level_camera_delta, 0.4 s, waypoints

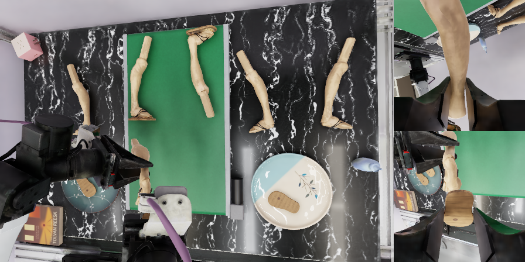R -165 399 -168, -36 80 48, 90 44 -7, 42. L -218 484 -86, 57 82 0, 38 -27 88, 20. Camera 705, -20 98 -1, 98 20 0

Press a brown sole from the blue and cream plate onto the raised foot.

R487502510505498501458 L500500500500500499480
